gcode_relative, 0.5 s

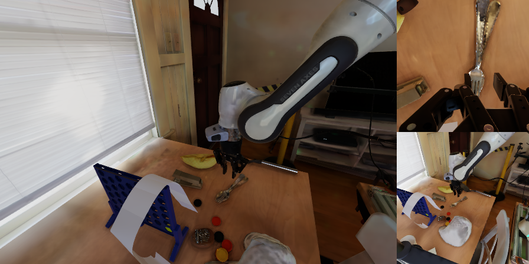R 588 -28 97, 0 0 -100, -97 23 0, 37. Camera 471 432 532, 41 -78 -47, -89 -44 -5

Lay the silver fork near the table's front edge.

G91 G1 X-5.1 Y-1.9 Z-55.9 A-0.3 B0.0 C-2.9 S36.1
